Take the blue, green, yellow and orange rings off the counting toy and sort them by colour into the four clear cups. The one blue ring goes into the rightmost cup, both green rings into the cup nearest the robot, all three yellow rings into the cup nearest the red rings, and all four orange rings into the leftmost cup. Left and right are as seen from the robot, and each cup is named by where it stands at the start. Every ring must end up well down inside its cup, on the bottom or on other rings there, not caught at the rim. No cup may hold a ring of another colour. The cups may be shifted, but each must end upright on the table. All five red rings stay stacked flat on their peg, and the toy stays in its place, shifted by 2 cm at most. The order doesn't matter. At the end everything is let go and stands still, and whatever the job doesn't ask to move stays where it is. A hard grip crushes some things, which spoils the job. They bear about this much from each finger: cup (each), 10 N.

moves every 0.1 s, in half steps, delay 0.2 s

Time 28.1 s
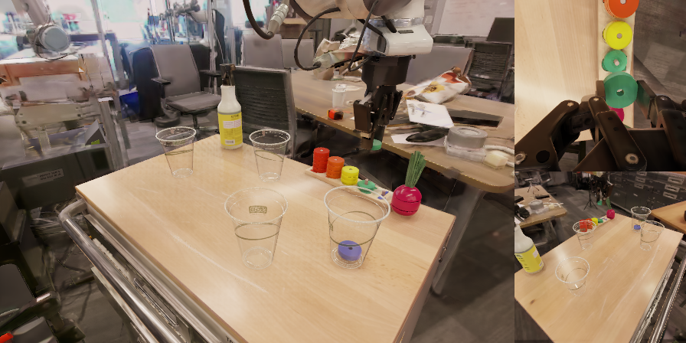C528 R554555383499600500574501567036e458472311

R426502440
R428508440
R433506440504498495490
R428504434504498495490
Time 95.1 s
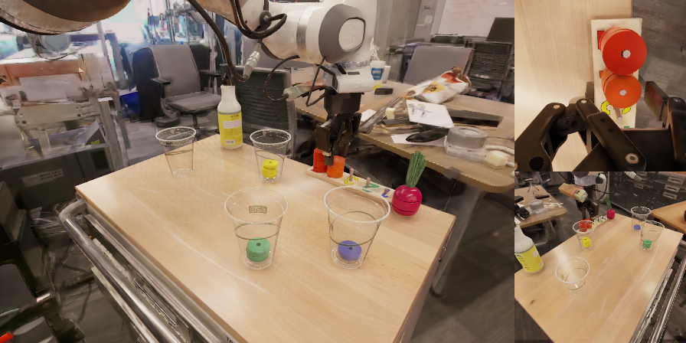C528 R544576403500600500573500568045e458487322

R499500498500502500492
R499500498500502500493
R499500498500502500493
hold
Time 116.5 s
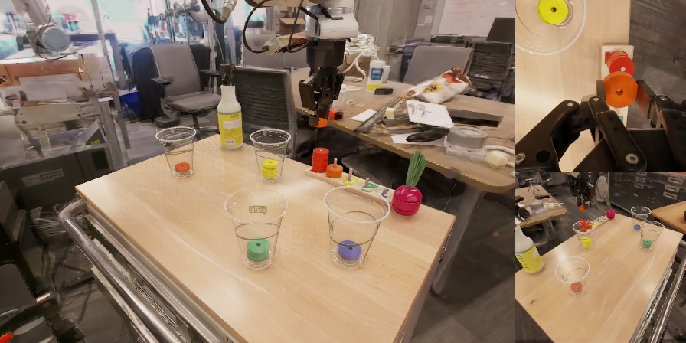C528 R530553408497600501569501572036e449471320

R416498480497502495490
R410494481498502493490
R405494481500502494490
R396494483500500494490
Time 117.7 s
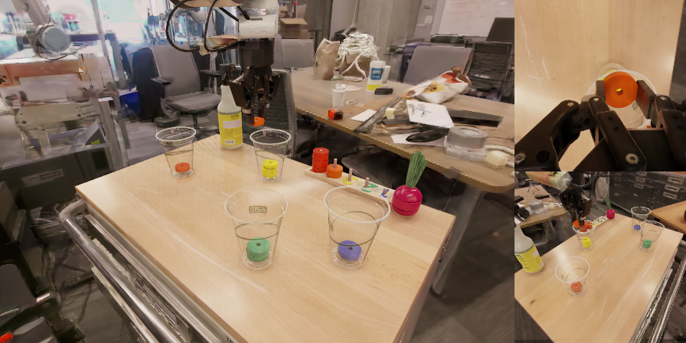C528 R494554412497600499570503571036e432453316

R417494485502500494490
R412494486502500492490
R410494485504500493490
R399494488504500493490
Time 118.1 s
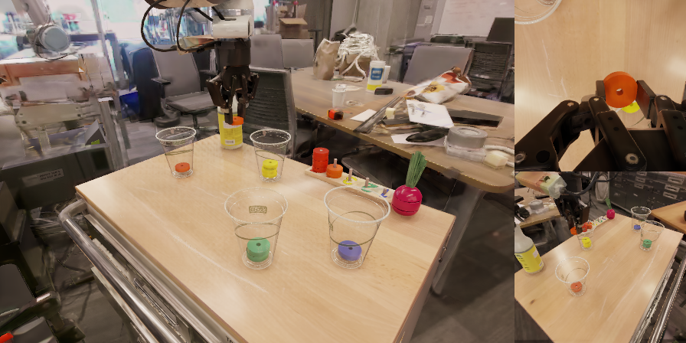C528 R483554413497600498570503571036e427450314

R417494485504498495490
R412494486504498495490
R414494486504500493490
R414494486504500493490
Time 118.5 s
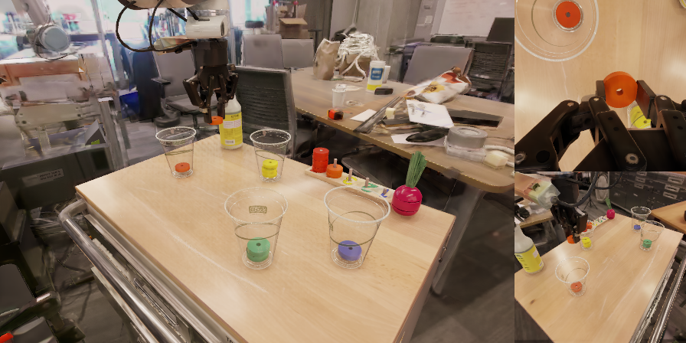C528 R472554414497600498570503571036e424448313

R419494485504500493490
R429498485504498493490
R443502482504498493490
R455506482504500495490
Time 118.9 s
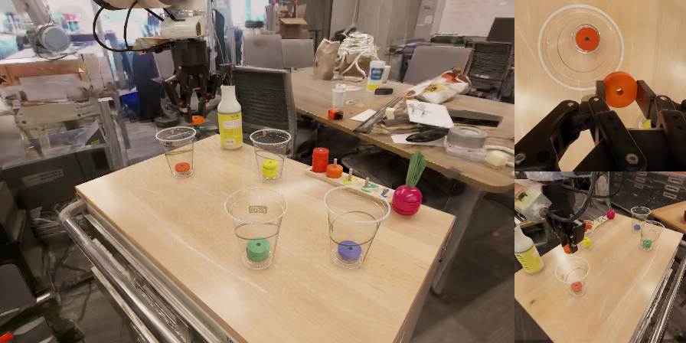C528 R460554416497600498570503571036e421446312

R462506482504500495490
R467504484504500495490
R471502485504498493490
R471502485504498493490
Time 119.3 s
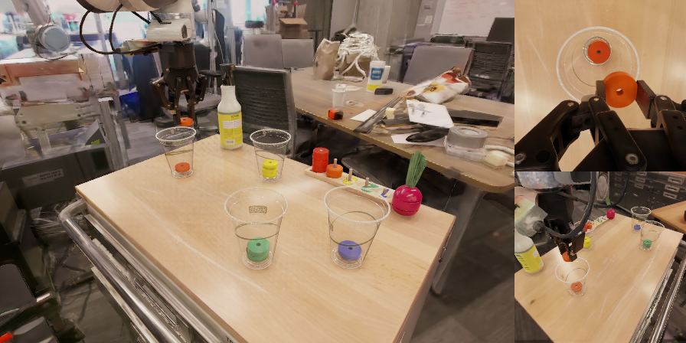C528 R455555416497600498570504571036e419445311

R471500485504498493490
R471500485506498495490
R477498485506500495490
R482496484506500495490
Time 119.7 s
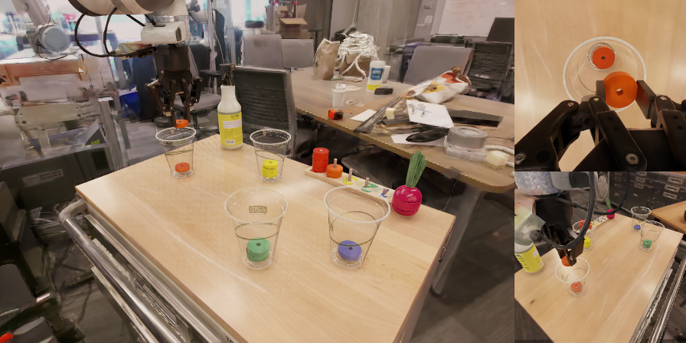C528 R452556416497600498570504571036e418445312

R486496483506500495490
R488494484506498495490
R488494484506498495490
R487496479
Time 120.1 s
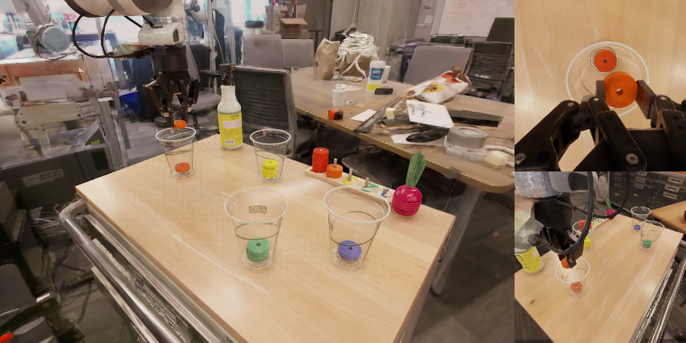C528 R452556417498600499570502571036e418444310

R491502476
R494510477
R498514485
R502512494
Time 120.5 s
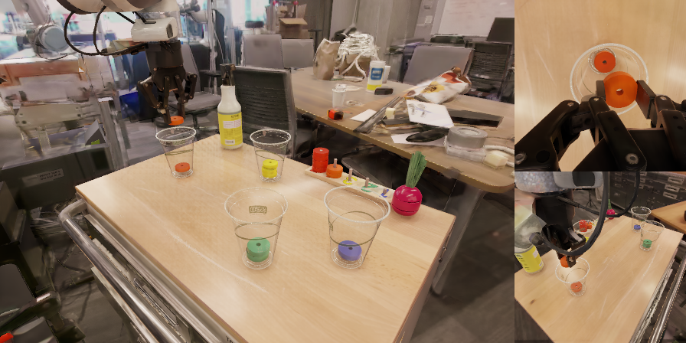C528 R450554414499600501570500572036e417443308

R504508501
R505504506
R504502507
R502502507
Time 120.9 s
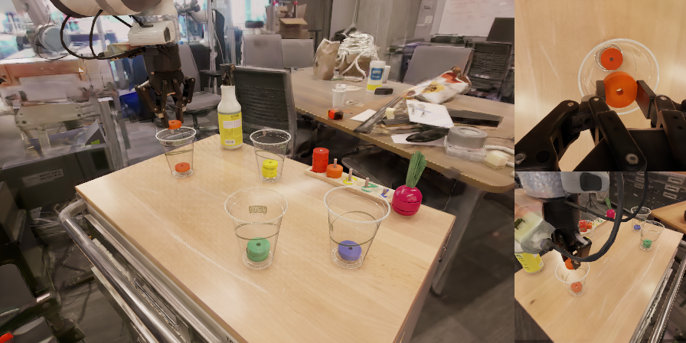C528 R450555413499600500570500572036e417442308

R502502507
R501502509
R502502507
R502502507
R502502507
R502502507
R501502504
hold
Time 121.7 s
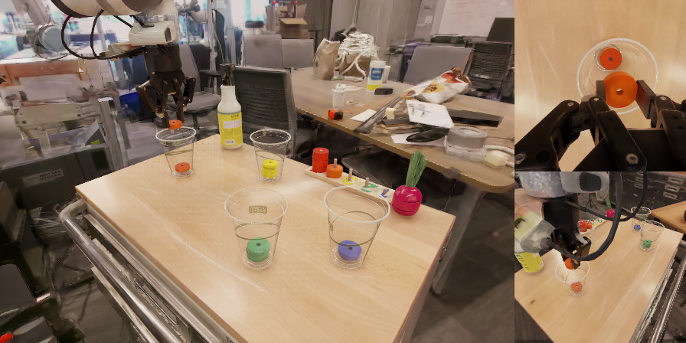C528 R450556414499600500570500572036e417443308

hold
hold
hold
hold
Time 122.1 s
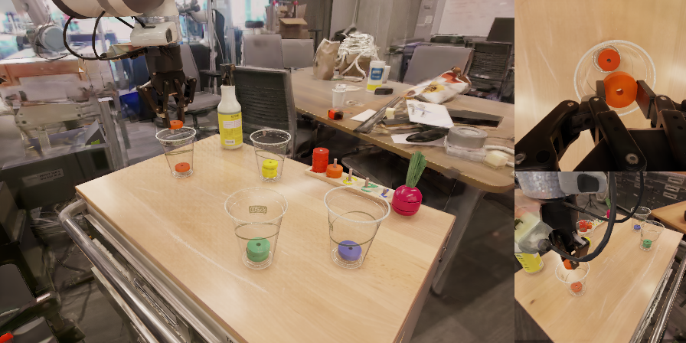C528 R450556414499600500570500572036e417444309

R499516498
R499536498
R499556498
R501570498
R501570498
R499564496
R497546495
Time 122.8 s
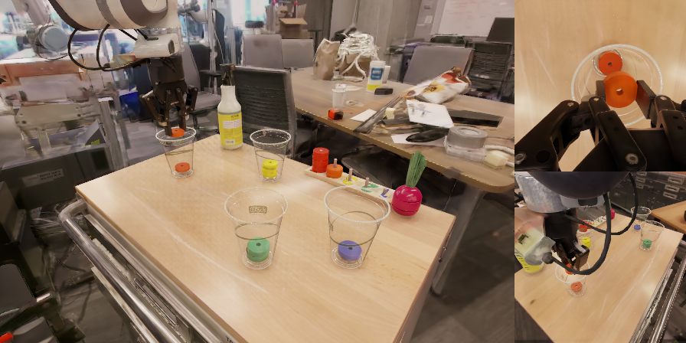C528 R451565415499600499570501572036e418446312

R498532493
R498516493
R499506491
R499502491
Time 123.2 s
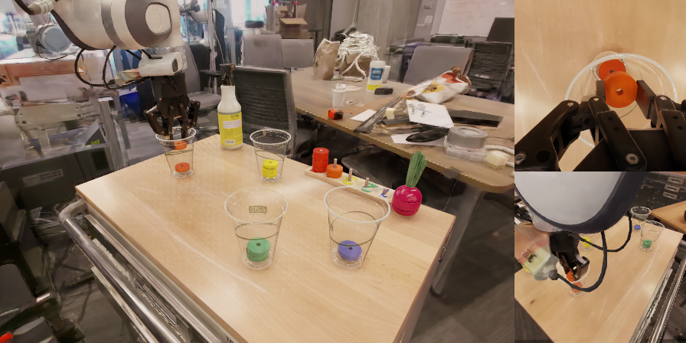C528 R451570415499600499570501572036e419448315

R499500491
R497500491501500498514
R497500491501500498506
R497500491501500498506
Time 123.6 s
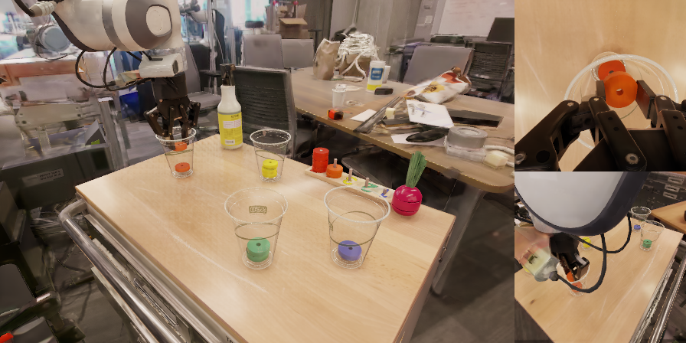C528 R451570415499600499570501572036e419448315

R497500491
R498498493
R498494493
R497492495
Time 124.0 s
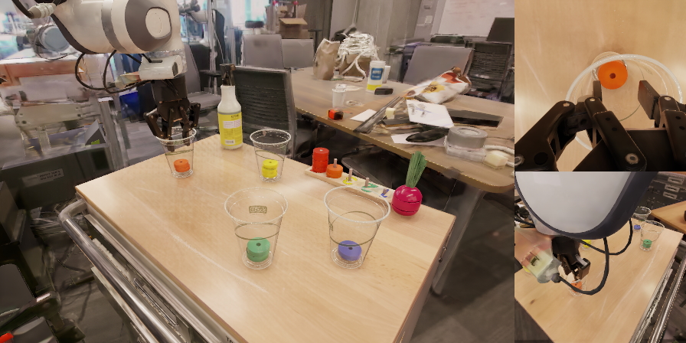C528 R451571414499600500570501572042e419448315

R497492497
R498496499
hold
hold
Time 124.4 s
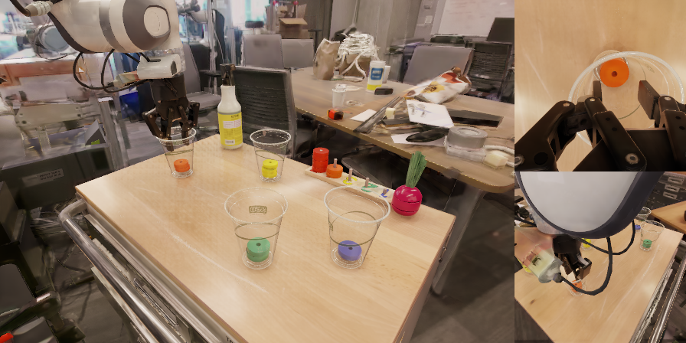C528 R450570414500600500570500572042e419447314

R502488499
R502472501
R502444501
R501420498
R530408492
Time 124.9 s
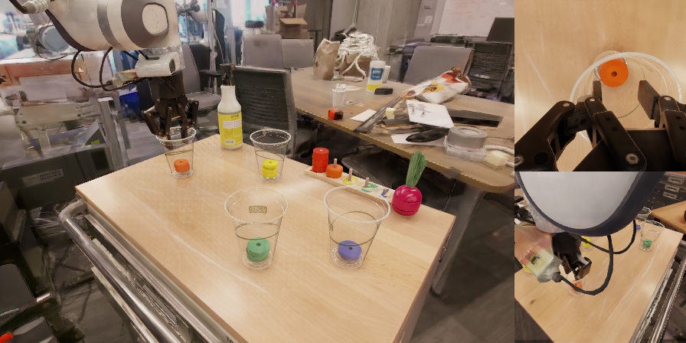C528 R450567414500600501570499572042e418445312

R558404488
R586432487496500501506
R605462486495498503506
R609488487495496503500
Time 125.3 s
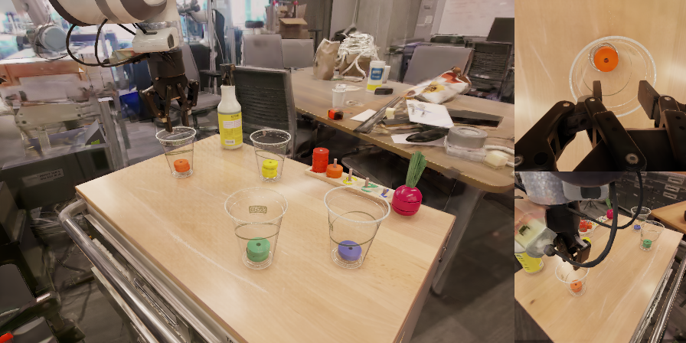C528 R455555413501600502571498570044e418443308

R579502495494494505500
R575508502496494505500
R577510507496494505500
R590510507496494505500
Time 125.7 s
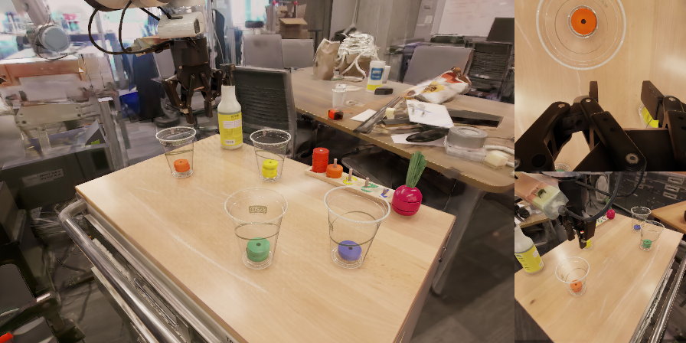C528 R469552410502600501572497569048e421443307

R573508508496494507500
R577508509496494507506
R579508510498494508506
R589508509498494508500
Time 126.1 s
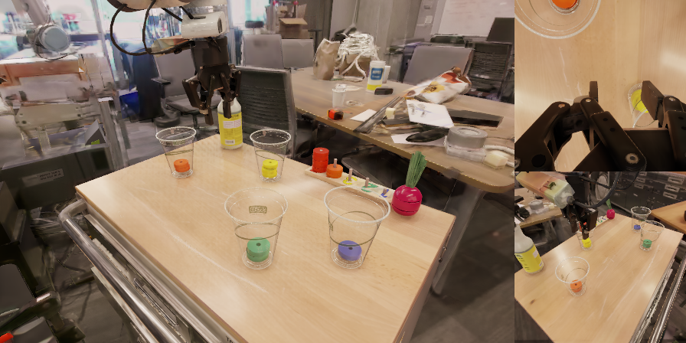C528 R481552408503600501572497569052e425445308

R570510511498494508500
R574510510499494510500
R578510511499494510500
R589510511499494510500
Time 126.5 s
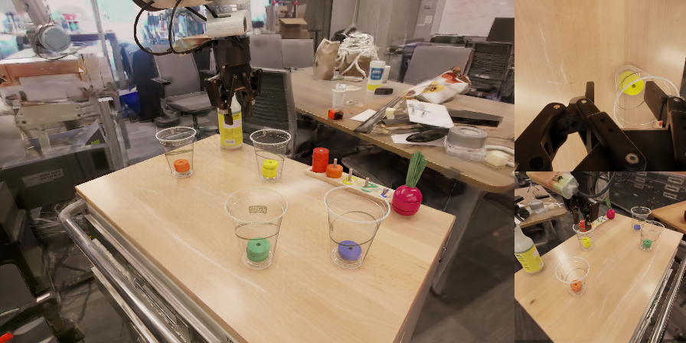C528 R491552406504600500572497569054e428447310

R569510513499494510500
R574512512499494510506
R577512513499492510506
R589510511499492510505
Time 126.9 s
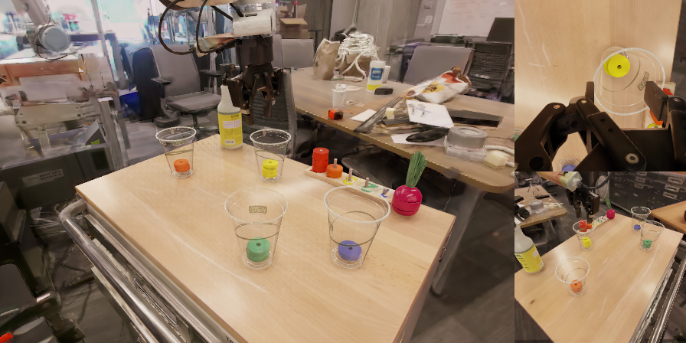C528 R503552405504600500572497569055e433450312

R569510513500494508500
R574512512501494509500
R577514513501494509500
R589512511501492511500
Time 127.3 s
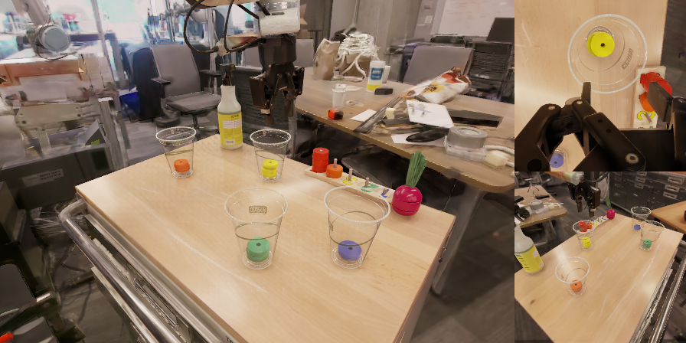C528 R514552404504600500572497569060e438455314

R572512512501494511500
R576514511501494511506
R580516512501492509506
R588516512501492509500
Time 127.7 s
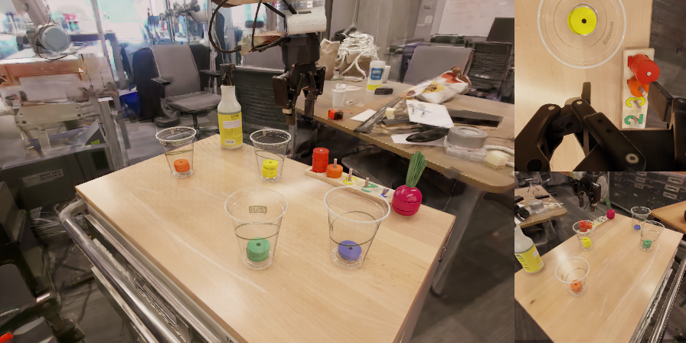C528 R525552402503600499572498569062e443460315

R569518515501492509500
R567538514501492509500
R562558515501492509500
R562572515501492509500
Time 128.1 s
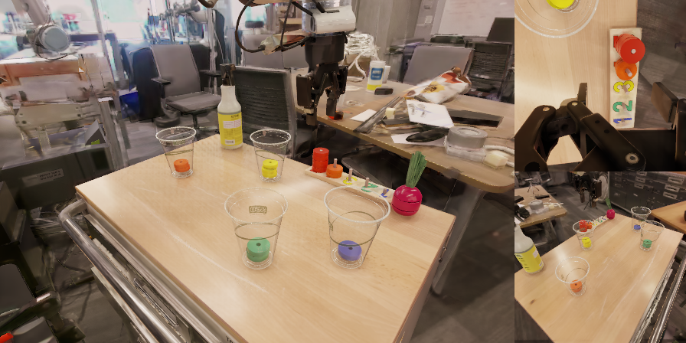C528 R537553401503600499572498569067e450469318

R548590515501492509500
R531600516503492509500
R514600517504492507500
R507584519505492506500
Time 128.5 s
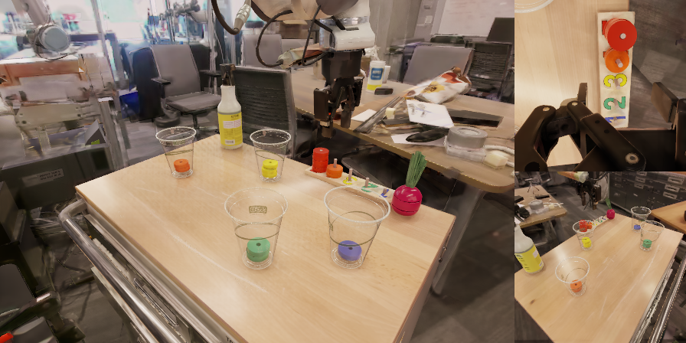C528 R543564400502600498573500569067e454477320

R506570521506492506500
R504558520506492506500
R504550520507492504500
R505546518507492504500
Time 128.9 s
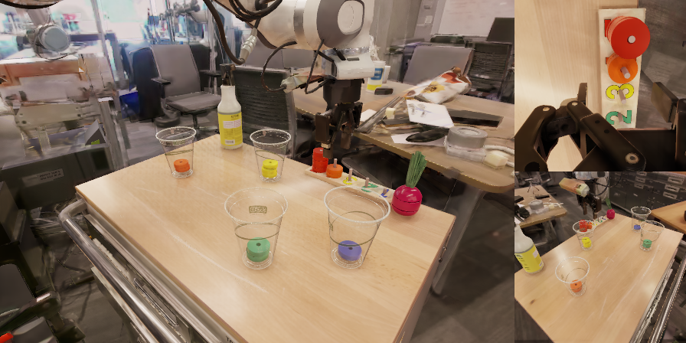C528 R544573400501600497572501569067e456482321

R505542518507492504500
R503540518507492504500
R501538517507492504500
R501536517506494506500
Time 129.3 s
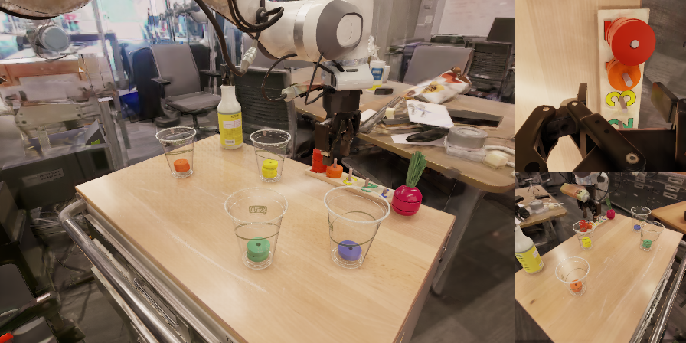C528 R544576401502600497572501569067e457484322

R500538515506494506500
R500532515506494506500
R502526515507494504500
R502522515507494504500
